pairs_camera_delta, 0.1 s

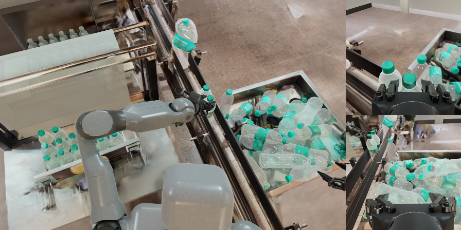R 603 206 1039, -35 -31 89, 91 -34 24, 89. L 180 -76 1288, 50 -24 83, 79 52 -33, 50. Camera 1296, 0 -53 -85

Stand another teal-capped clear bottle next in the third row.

L: position x=+2 y=-1 z=+5 rotation rx=+0.2 ry=+0.0 rz=-0.4 grip=-3
